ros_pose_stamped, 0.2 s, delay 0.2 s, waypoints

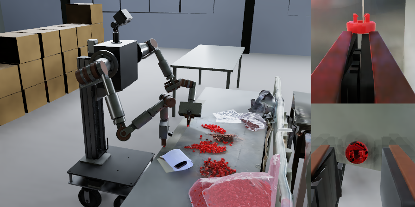R 485 -260 31, 0 1 -100, 21 -98 -1, 20. L 589 -71 87, 6 -71 -71, -100 -9 0, 1. Base. Head 0 50. Camera 953 -1799 866, -30 89 -34, 95 32 0
right_pose: {position: {x: 0.4847, y: -0.2600, z: 0.0310}, orientation: {x: -0.994, y: -0.106, z: -0.001, w: 0.006}}
right_gripper: {position: 0.0204}
left_pose: {position: {x: 0.5892, y: -0.0715, z: 0.0872}, orientation: {x: 0.681, y: -0.623, z: 0.282, w: 0.260}}
left_gripper: {position: 0.0010}
base: {forward: 0.0000, left: 0.0000, turn_left: 0.000}
head: {pan: 0.000, tilt: 0.873}

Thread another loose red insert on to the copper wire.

right_pose: {position: {x: 0.4842, y: -0.2598, z: 0.0233}, orientation: {x: -0.989, y: -0.148, z: -0.004, w: 0.004}}
right_gripper: {position: 0.0198}
left_pose: {position: {x: 0.5892, y: -0.0715, z: 0.0872}, orientation: {x: 0.681, y: -0.624, z: 0.283, w: 0.259}}
left_gripper: {position: 0.0000}
base: {forward: -0.0001, left: -0.0001, turn_left: 0.000}
head: {pan: 0.000, tilt: 0.872}
